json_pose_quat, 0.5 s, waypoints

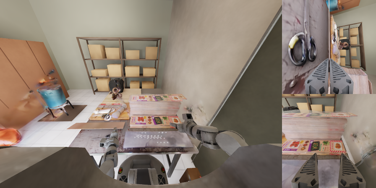R 246 -298 166, 77 -1 -64, -1 -100 0, 99. L 297 263 46, 92 19 -34, 34 1 94, 2. Base. Camera -237 23 718, 88 -1 -47, -1 -100 1
{"right": {"position": [0.246, -0.298, 0.166], "rotation": [0.002, 0.906, -0.005, 0.422], "gripper": 0.099}, "left": {"position": [0.297, 0.263, 0.046], "rotation": [0.350, 0.535, 0.618, 0.458], "gripper": 0.002}, "base": [0.000, 0.000, 0.000]}

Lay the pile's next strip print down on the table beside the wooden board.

{"right": {"position": [0.246, -0.298, 0.165], "rotation": [0.002, 0.908, -0.005, 0.418], "gripper": 0.100}, "left": {"position": [0.298, 0.261, 0.032], "rotation": [0.282, 0.582, 0.656, 0.389], "gripper": 0.028}, "base": [0.000, 0.000, 0.001]}
